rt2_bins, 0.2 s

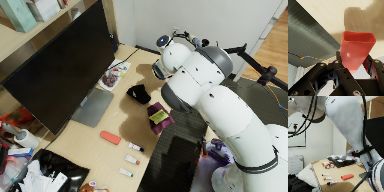R 387 -563 66, -29 -42 -86, 82 -58 0, 39. Camera 279 276 921, 23 -52 -82, -91 -40 0

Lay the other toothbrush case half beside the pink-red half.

0 128 128 128 128 128 128 255
